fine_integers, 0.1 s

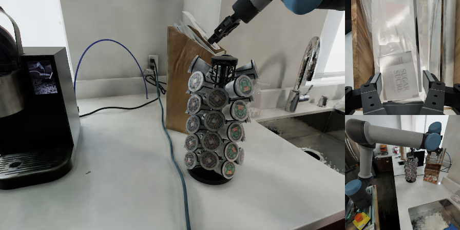R 798 -68 364, 60 33 -73, 48 -88 -1, 51. Camera 260 474 411, 75 -52 -42, -56 -83 3
79753,-6772,36396,-26736,-6856,-10514,5093

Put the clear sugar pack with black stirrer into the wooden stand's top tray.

80138,-6636,35797,-26728,-6882,-10529,2970
